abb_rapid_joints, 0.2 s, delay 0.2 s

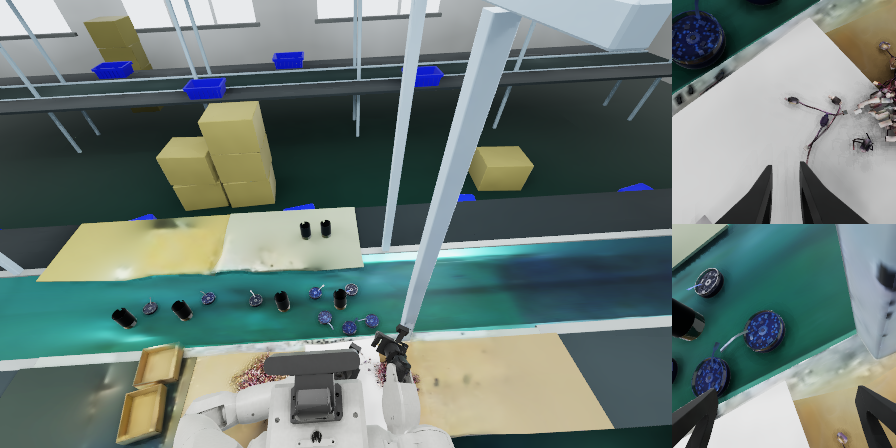R joints 25 2 -6 130 -43 -47 -29, 443 -244 103, 78 1 -62, -32 -86 -41, 89. L joints 28 32 -78 -119 74 36 -59, 369 -95 52, 52 -36 -77, -58 -81 -2, 18. Camera -47 -53 1291, 70 -1 -71, -4 -100 -4
T_ROB_R: MoveAbsJ [25.0,2.4,-5.6,129.6,-42.6,-47.1,-28.6], vmax, fine, tool0;
T_ROB_R: g_MoveTo 88.9;
T_ROB_L: MoveAbsJ [27.8,32.2,-78.3,-119.4,74.3,36.4,-59.4], vmax, fine, tool0;
T_ROB_L: g_MoveTo 17.5;

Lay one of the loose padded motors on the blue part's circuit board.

T_ROB_L: MoveAbsJ [25.4,31.2,-77.8,-118.4,72.3,36.7,-58.8], vmax, fine, tool0;
T_ROB_L: g_MoveTo 17.6;
